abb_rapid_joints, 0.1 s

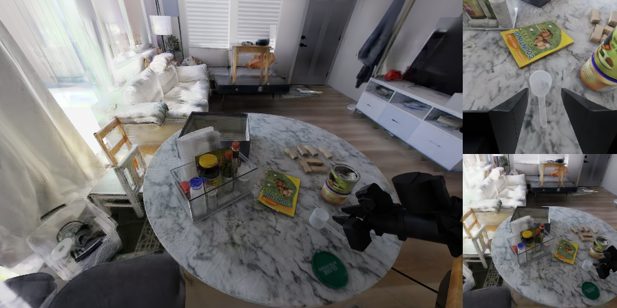R joints -4 95 57 -6 0 0, 442 -33 93, 71 -5 -70, -7 -100 0, 43. Camera 430 393 517, 60 -51 -62, -63 -78 3
MoveAbsJ [-4.2,94.9,56.6,-6.1,0.0,0.0], vmax, fine, tool0;
g_MoveTo 43.2;

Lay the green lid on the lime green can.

MoveAbsJ [8.6,93.4,44.8,3.7,0.2,0.1], vmax, fine, tool0;
g_MoveTo 43.8;
